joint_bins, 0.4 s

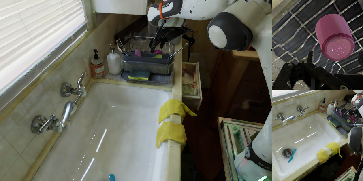R joints -16 34 -40 -91 33 128 -34, 496 -548 316, 19 -12 -97, 54 84 0, 82. Camera 391 433 828, 18 -73 -66, -97 -24 0

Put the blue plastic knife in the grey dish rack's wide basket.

144 92 127 105 107 125 113 236
